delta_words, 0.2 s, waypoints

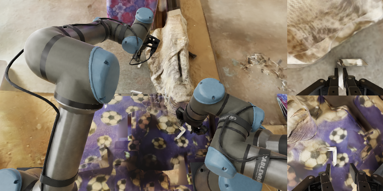R 245 750 229, 10 99 -4, 72 -10 -69, 45. L 33 850 655, -3 100 3, -35 1 -94, 12. Camera 872, 7 89 44, 100 -8 0

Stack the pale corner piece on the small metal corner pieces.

R right 0 close 1 L up 9 away 1 tipaway 0 close 12
